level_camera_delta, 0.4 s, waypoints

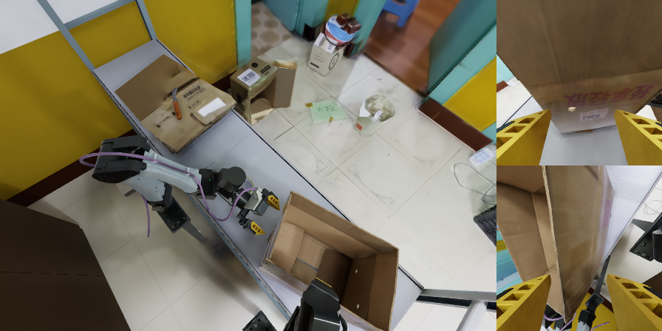R 139 611 -42, 27 87 41, -43 49 -75, 70. L 66 751 177, 80 28 -53, -55 -1 -83, 81. Camera 914, 0 90 44, 100 0 0

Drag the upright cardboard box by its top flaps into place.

R498521506492497506501 L500500500500500500501
